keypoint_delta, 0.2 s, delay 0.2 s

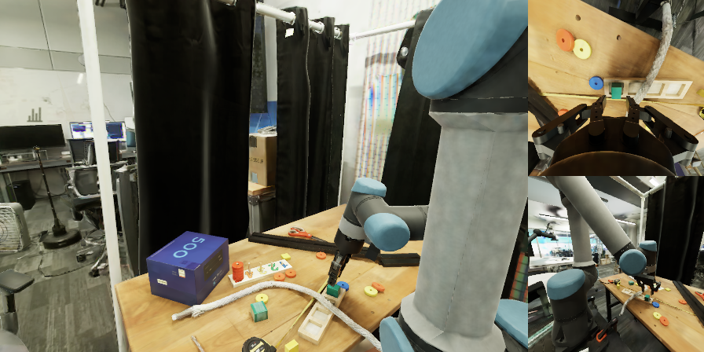R 199 469 654, -21 97 14, -56 0 -83, 41. Camera 541, 0 25 97, 100 2 0

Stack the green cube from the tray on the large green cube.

R500532500499501500501501498
